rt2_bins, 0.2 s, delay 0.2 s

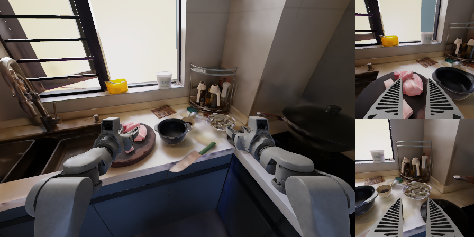R 572 -240 178, 94 0 -34, 0 -100 0, 59. L 570 244 177, 94 1 -35, 1 -100 0, 60. Base. Camera 49 24 582, 83 0 -55, 0 -100 0

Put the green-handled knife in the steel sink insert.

0 128 128 128 128 128 128 129 128 128 128 128 128 128 127 136 130 126
